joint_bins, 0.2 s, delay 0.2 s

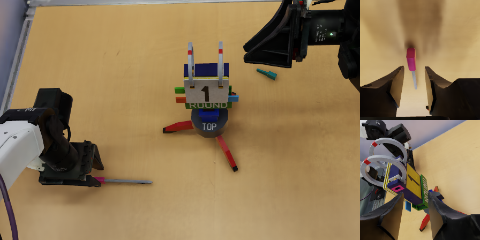R joints 12 115 87 25 -77 28, 424 -40 255, 1 100 -2, 86 -2 -51, 39. L joints 1 92 55 -54 -1 -88, 260 281 34, -2 2 -100, 100 -1 -2, 34. Camera 2 -2 854, 43 12 -90, 6 -99 -10

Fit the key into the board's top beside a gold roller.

123 128 132 93 147 148 122 128 128 128 128 128 128 102
